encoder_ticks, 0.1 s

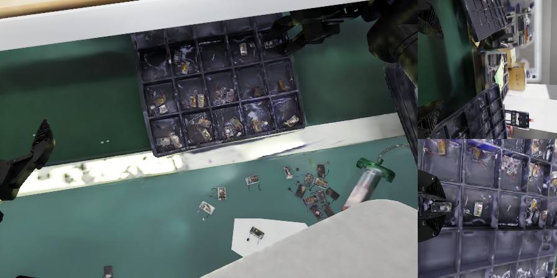R joints -59 -28 51 -46 10 -10 64, 632 -182 105, 24 49 -84, 94 10 33, 21. L joints 45 71 12 -119 61 -10 12, 482 348 218, 93 -24 -27, -26 -97 -1, 92. Camera 151 50 861, 33 -5 -94, -16 -99 0
1380,1725,2631,1520,2162,1938,2774,21,2560,2860,2184,694,2743,1932,2182,92

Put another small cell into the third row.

1389,1699,2621,1450,2154,1975,2791,30,2560,2860,2184,694,2743,1932,2182,92
